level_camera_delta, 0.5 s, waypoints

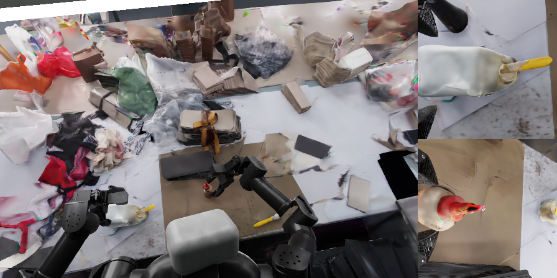R 3 1173 344, -57 78 -26, -32 7 94, 58. L -447 1089 218, 0 100 0, 11 0 -99, 92. Camera 1247, 0 88 48, 100 0 0

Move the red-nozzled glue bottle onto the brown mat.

R378474421508463504478 L500500500500500500501
